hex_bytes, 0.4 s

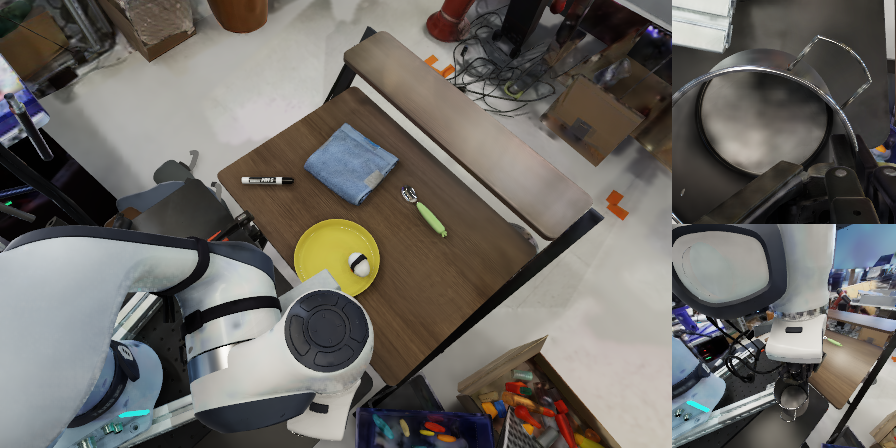R -8 692 65, 0 100 0, 83 0 55, 4. Camera 821, 0 91 42, 100 0 0

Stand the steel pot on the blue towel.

9F09C37FD800800800FFF
